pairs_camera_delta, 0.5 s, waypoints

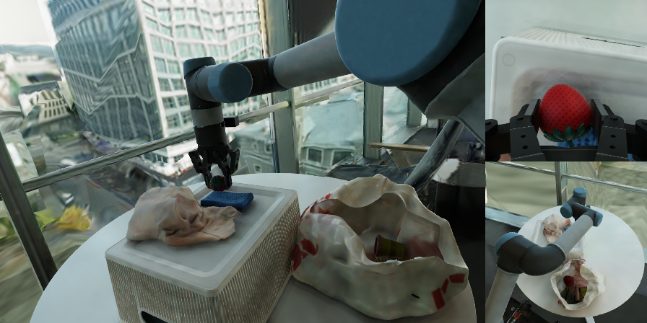R -62 53 745, 12 94 32, 92 1 -39, 42. Camera 471, -12 -94 -33

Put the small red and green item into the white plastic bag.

position x=+82 y=-49 z=-74 rotation rx=+6.9 ry=-17.9 rz=-7.6 grip=-40
